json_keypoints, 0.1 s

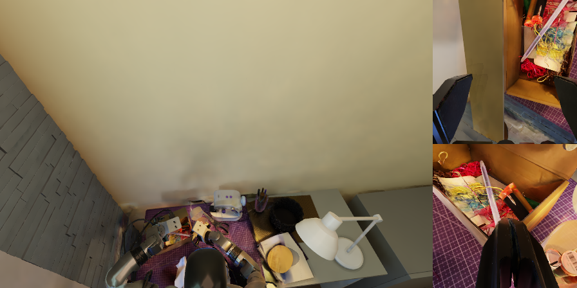R 316 107 71, 38 80 -47, 90 -43 0, 0. L 302 215 186, 49 0 -87, -83 -31 -47, 72. Camera -88 -34 1122, 69 0 -72, -3 -100 -3
{"right": {"points": [270.6, 11.6, 127.8, 307.4, 111.4, 71.4, 325.5, 102.7, 71.5]}, "left": {"points": [242.5, 215.3, 290.5, 263.3, 201.1, 164.5, 339.7, 229.7, 207.7]}}

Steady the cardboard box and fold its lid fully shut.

{"right": {"points": [268.2, 9.6, 121.2, 303.6, 108.2, 61.9, 321.6, 99.6, 61.7]}, "left": {"points": [254.5, 220.4, 290.1, 273.9, 207.1, 163.6, 351.0, 236.3, 206.4]}}
